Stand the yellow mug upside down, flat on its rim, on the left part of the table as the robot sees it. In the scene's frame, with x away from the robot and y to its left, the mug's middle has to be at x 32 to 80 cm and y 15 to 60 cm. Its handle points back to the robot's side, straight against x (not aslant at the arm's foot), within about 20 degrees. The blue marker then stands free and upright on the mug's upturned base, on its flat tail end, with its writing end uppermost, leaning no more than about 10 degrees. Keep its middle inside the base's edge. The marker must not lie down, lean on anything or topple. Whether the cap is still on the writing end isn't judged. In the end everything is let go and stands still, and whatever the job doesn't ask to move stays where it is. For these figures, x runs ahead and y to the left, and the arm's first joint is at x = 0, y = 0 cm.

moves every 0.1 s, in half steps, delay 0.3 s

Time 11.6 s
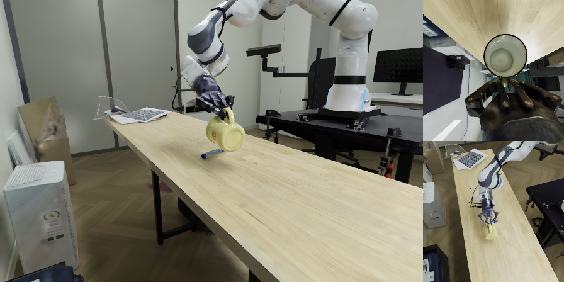C515 R512528423540543419590499544017e566421521

R501502484495494496490
R496506493
R496508499
R496506499
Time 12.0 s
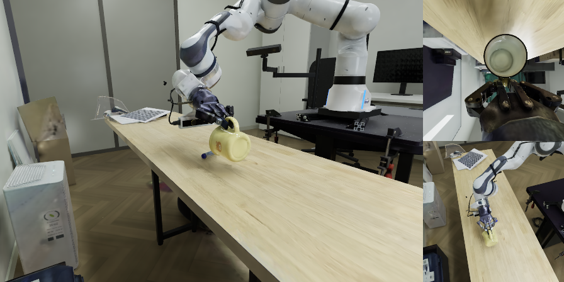C515 R513534416549535420585499552017e562434517

R498506499
R499504498
R497506497
R495506496
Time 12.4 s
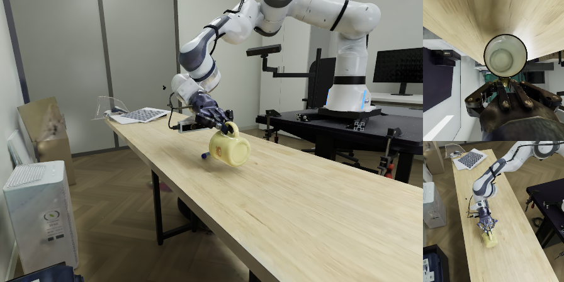C515 R513537416550535421585499553017e561437516

R496500499
R496492499
R496490499
R496490499
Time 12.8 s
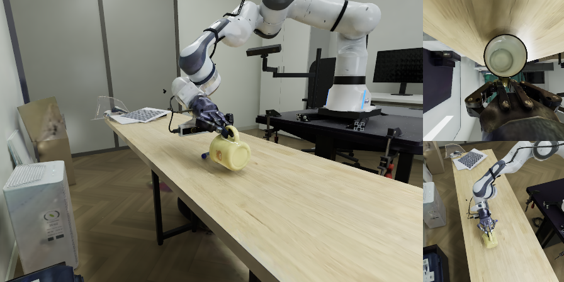C515 R514540416550535421585499553017e561439515

R499490498
R499492498
R501496498
hold
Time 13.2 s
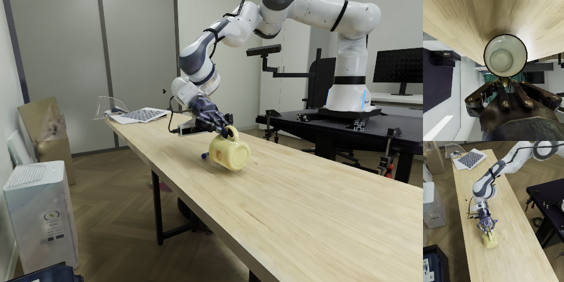C515 R513539416550535421585499553017e561439515

hold
R500504500
R500510500
R500514500
R498518499
R498518499
R498516499
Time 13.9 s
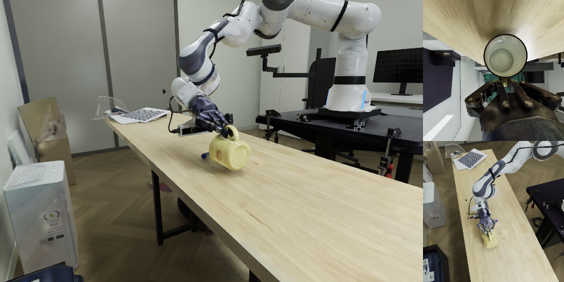C515 R513539416550534420585499553017e561440515

R498516499
R498520499
R500500500500500500490
hold
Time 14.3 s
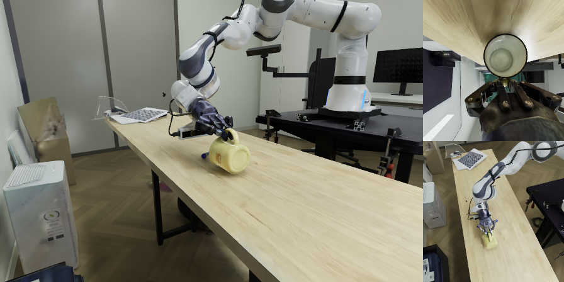C515 R513541416550533420585499553017e560442514

hold
hold
hold
hold
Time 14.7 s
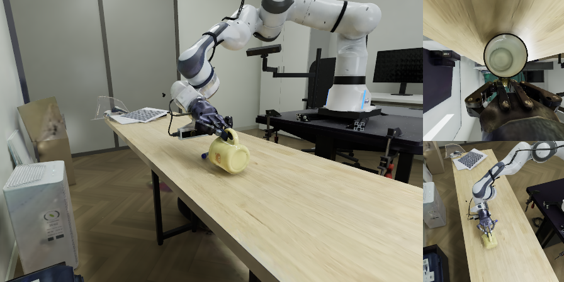C515 R513541416550533420585499553017e560442514

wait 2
R501502498500500500514
R501502498500500500514
R501500498505500504514
R502502501510500507505
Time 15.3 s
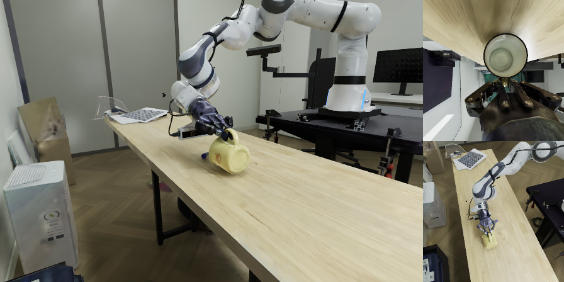C515 R513541416550533420585499553017e560442514

R502502501521498513500
R502504501527498516500
R502504499532500520500
R504506499532500520500
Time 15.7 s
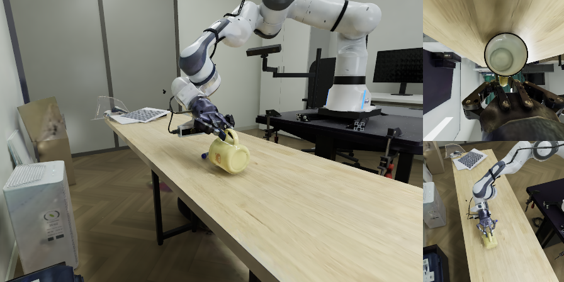C515 R513541416549539422585499553031e561438513

R505508504534500520500
R501506502534500520500
R501506502534500520500
R502506501534500520500
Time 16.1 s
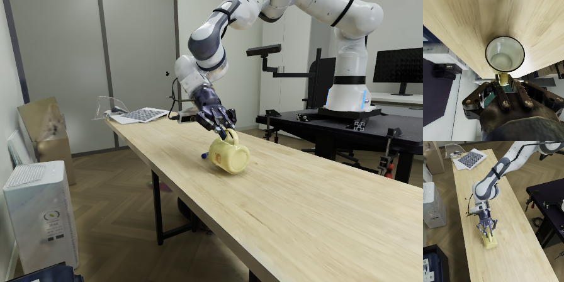C515 R513541416542561433585499553031e564424507

R501508502534500520500
R501506502534500520500
R499504502534500520500
R499504502534500520500
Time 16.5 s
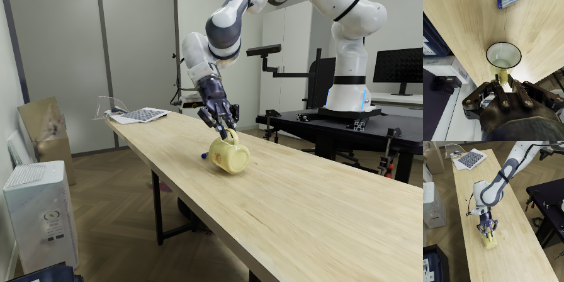C515 R513541416531581450585499553031e570412498

R499506502534500520500
R499506504534500520500
R497504503534500520500
R497504503535500523500
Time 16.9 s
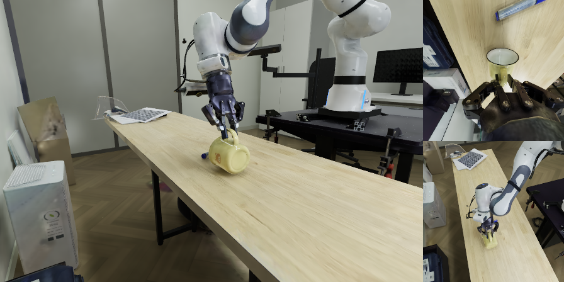C515 R514542416519594471585499553031e577405486

R498504501535500523500
R498504501533500522500
R495502503534500520500
R493500504534500520500
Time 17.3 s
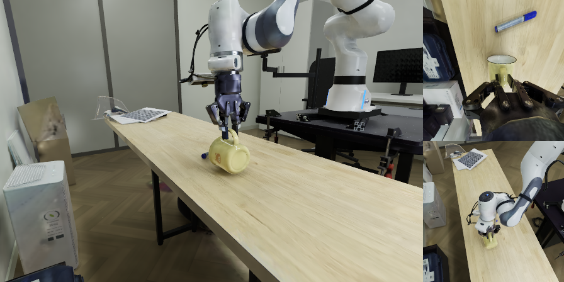C515 R514542416504600495585499553031e584403474

R494502500533500522500
R496504501535500523500
R494502500535500523500
R492500498533498522500
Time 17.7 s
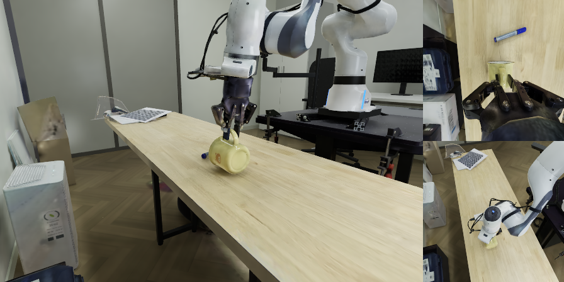C515 R514542416490598519585499553031e592404462

R492500500533498522500
R494500500533500522500
R493500496533500522500
R495500496533500522500
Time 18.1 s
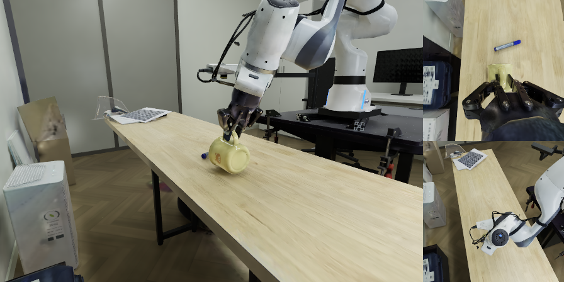C515 R514542417475588541585499553031e599409450

R492498498533500522500
R493498496533498522500
R493498494534498520500
R495500494533500522500
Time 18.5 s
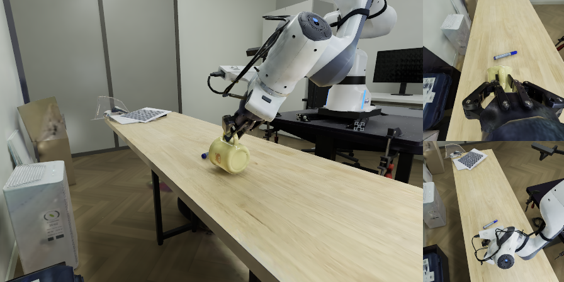C515 R514542417463570561585499552031e605419441

R493500494528500519500
R495500494525498516500
R495498496518500511500
R495500494514500510500
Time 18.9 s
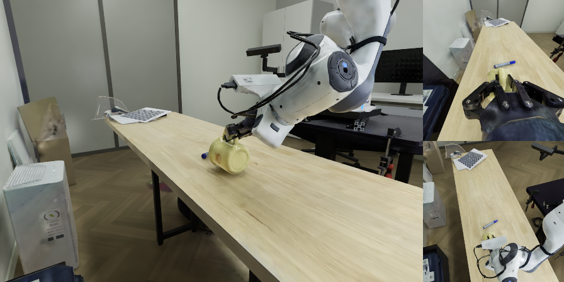C515 R514542417454548575585499552031e610433434

R495500494507498506470
R497500495501498502470
R499500498500500500473
R499504498500500500484
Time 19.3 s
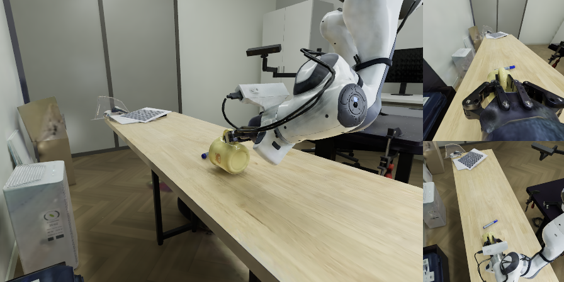C515 R513542417451535580585499552029e611443431

R499504498500498500484
R499504498500498500484
hold
hold
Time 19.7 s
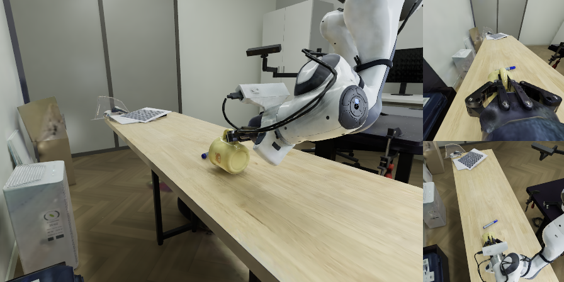C515 R513541417451535580585499552017e611444431

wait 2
R499486498
R499468498
R501446490493508496490
R503434482488516492490
R503450476481522488490
R502470478476524489490
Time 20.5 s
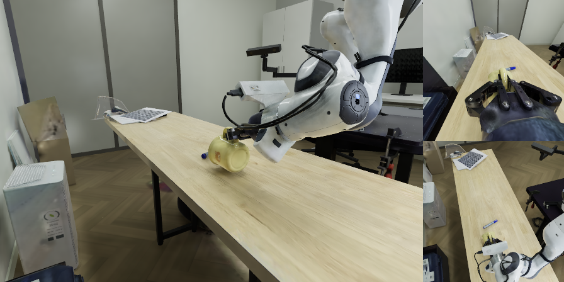C515 R513539416451536580585500552017e611442432

R506484481476526489490
R506482479476526489490
R509484478474526490490
R508486479473526492490
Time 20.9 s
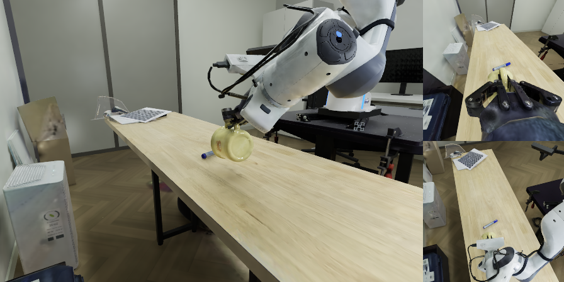C515 R514531412468552579593501538017e606436435

R512488481474526495490
R513490479474524495490
R515494477472524496490
R514496479471526498490
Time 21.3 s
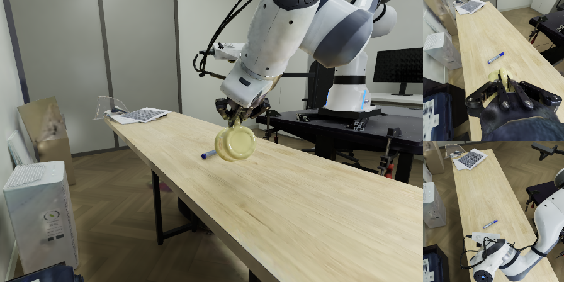C515 R515530407486569571598500519017e600434439

R516498482471526498490
R518500480473524500490
R519502477472524502490
R521502477472524502490
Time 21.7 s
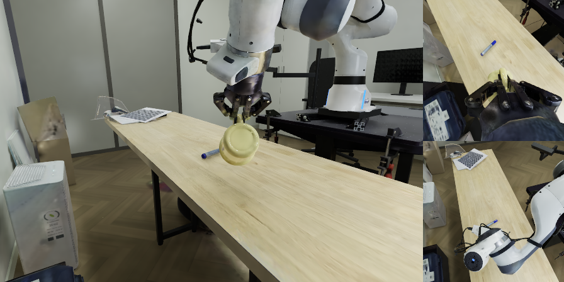C515 R518530402500583556600500499017e596427443

R521504477472524504490
R519504477473526507490
R522504473472526509490
R523504471472524509490
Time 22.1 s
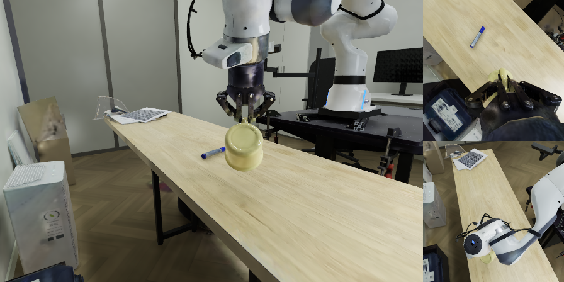C515 R521531397507593537598500481017e596418447

R524506474472524511490
R525508472474524511490
R524510467475524514490
R523510465475524514490
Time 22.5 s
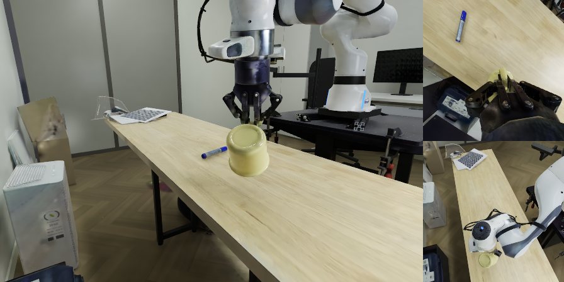C515 R525533391506599515592500462017e599409451

R523512465475524515490
R520512466477524516490
R521514463478524519490
R521516458478524519490
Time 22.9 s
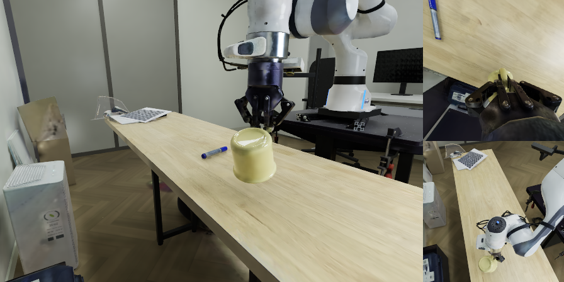C515 R529536384498600496584500445017e603404452

R519520456477524520490
R515526454479524521490
R508514471488514513490
R506518479496508507490
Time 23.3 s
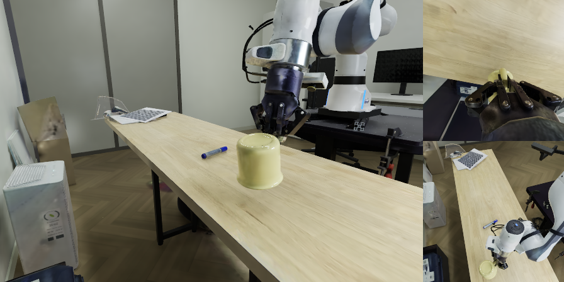C515 R533540376483597481572500430017e607404449

R496516484496508505490
R499524477495506509490
R506522479496504507490
R501512490
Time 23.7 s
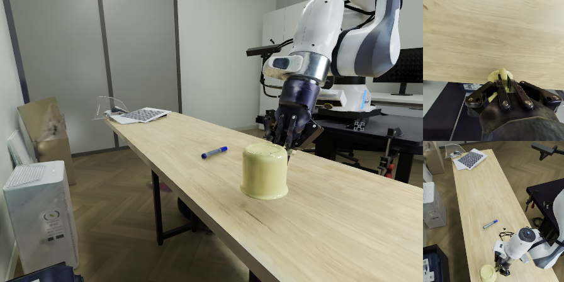C515 R536545371472593476564499423017e611409443

R493506496
R494510498
R500514494
R500510494
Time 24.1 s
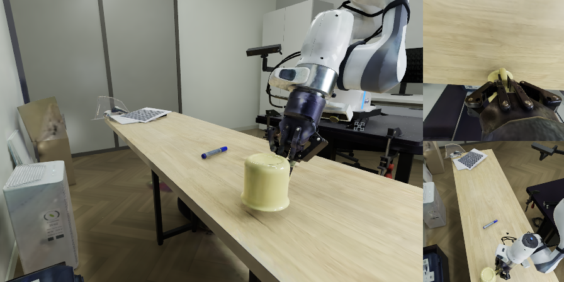C515 R537550369469592476562500421017e613414440

R498508493
R495506494
R497502495
R497498495
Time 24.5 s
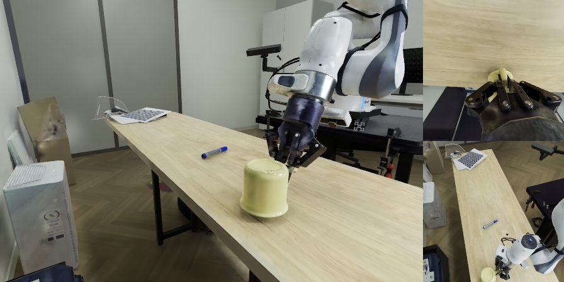C515 R537553369469592476562500421017e612416439

R499494496
R500494494
R500494494
R499496496
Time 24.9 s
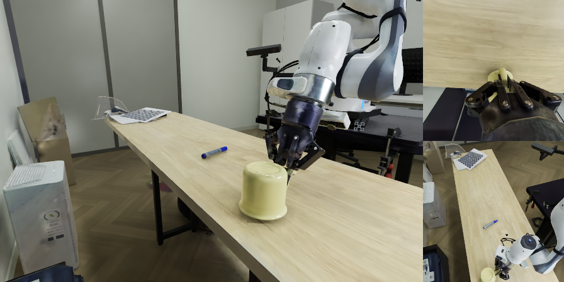C515 R536554369469592476562500421017e611417439

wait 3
R500504500
R500510500
R500514500
R497516497
R497516497
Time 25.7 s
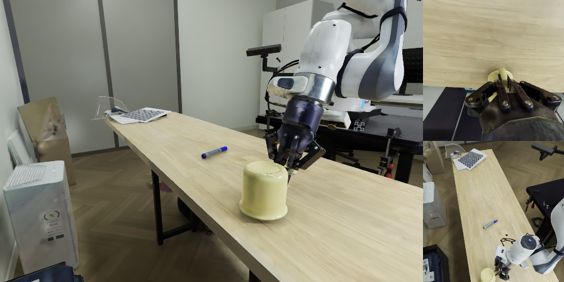C515 R536554368469592475562500421017e611417439

R497514497
R500516500
R500522500
R500500500
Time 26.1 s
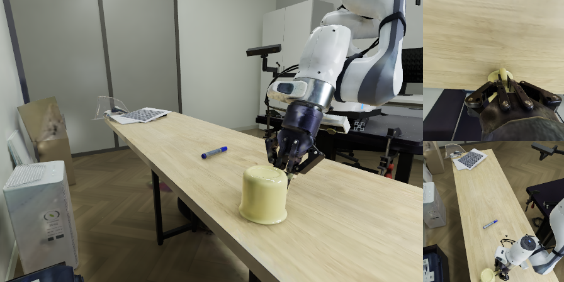C515 R536556368468592475562500421017e610419438

R500500500
hold
hold
hold
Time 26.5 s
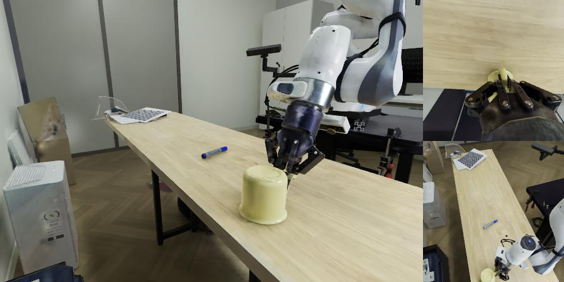C515 R536556368468591475562500421017e610419438

hold
R498502499499500502539
R498502499499500502539
R502490501499500502539
R507482506500500500528
